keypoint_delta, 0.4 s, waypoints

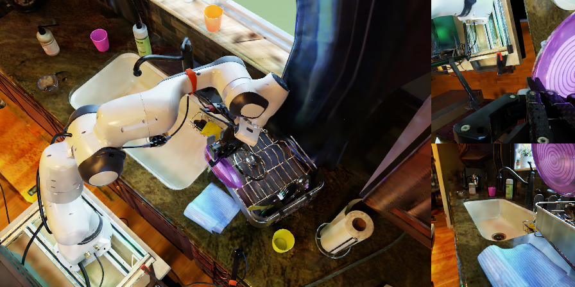R -2 1079 492, -52 78 -34, 66 62 42, 3. Camera 1409, 0 89 46, 100 -1 0

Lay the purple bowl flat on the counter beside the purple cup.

R363488588550529498540518504
